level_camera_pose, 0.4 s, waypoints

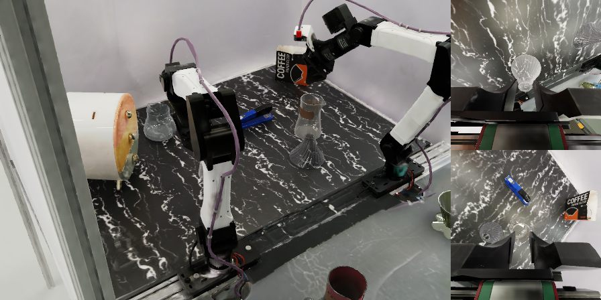R 258 713 1286, -63 68 37, 29 -23 93, 33. L -56 779 1010, 23 92 32, 92 -31 24, 36. Camera 938, 0 62 79, 100 0 0
R564678572437568537529477593033 L486695502523592532592469524036

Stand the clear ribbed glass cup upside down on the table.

R571684578459589522547500588034 L474706500492595529597500526000
